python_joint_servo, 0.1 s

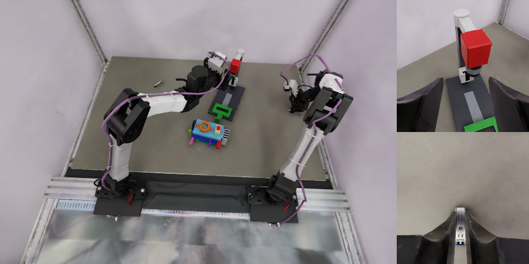R joints -26 138 116 -69 -30 -93, 438 -464 18, 19 46 -87, 91 -41 -2, 12. L joints -42 116 79 35 -5 0, 462 -94 226, 79 -61 -3, -61 -79 0, 64. Camera -192 -1 869, 49 1 -87, 4 -100 2
right.servo_j([-0.461, 2.413, 2.025, -1.206, -0.519, -1.617])
right.gripper.move(0.012)
left.servo_j([-0.738, 2.016, 1.387, 0.602, -0.086, 0.004])
left.gripper.move(0.064)

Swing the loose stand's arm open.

right.gripper.move(0.000)
left.servo_j([-0.779, 2.063, 1.445, 0.601, -0.181, 0.000])
